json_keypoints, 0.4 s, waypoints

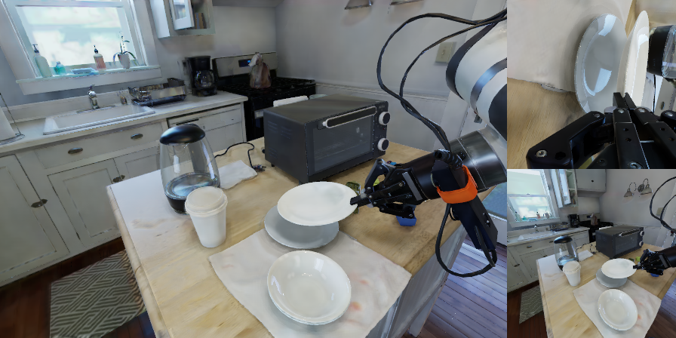R 489 67 101, 72 36 -59, 53 26 81, 3. Camera 289 477 404, 71 -53 -46, -63 -78 -6
{"arm": {"points": [402.4, 23.3, 171.8, 483.0, 63.8, 91.9, 495.2, 69.8, 110.6]}}

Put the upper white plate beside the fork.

{"arm": {"points": [399.1, 23.1, 182.5, 484.9, 66.0, 109.7, 494.6, 70.9, 126.8]}}
